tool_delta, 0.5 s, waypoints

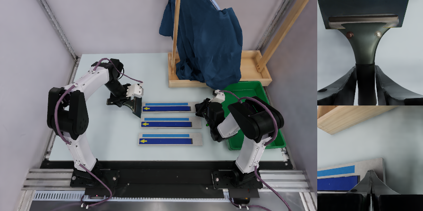R 189 830 495, -17 34 92, 88 48 -2, 0. L -201 770 477, 29 96 -1, 0 -1 -100, 28. Camera 858, -2 86 51, 100 2 0

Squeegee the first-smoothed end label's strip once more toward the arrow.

R515490495503502499500 L520500468512505504472
